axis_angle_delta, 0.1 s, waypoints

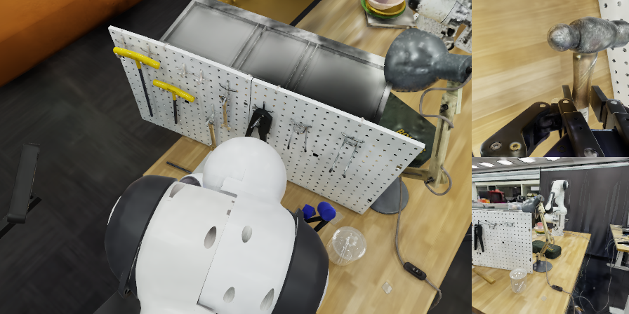R 442 236 105, 51 0 -86, 86 -6 50, 25. Camera 136 -16 1057, 35 33 -88, 70 -72 1

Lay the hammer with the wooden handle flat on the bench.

position: 0.4 0.3 -6.5; rotation: -0.18 0.95 0.24 0.8; gripper: 0.0
